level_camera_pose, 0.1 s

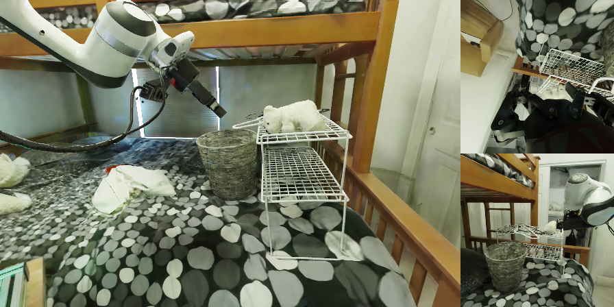R -18 88 597, 69 72 -7, -5 15 99, 88. Camera 507, 0 30 95, 100 1 0
R495522399569572493495515599088

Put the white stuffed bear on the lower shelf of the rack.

R502521412575565493502509600088
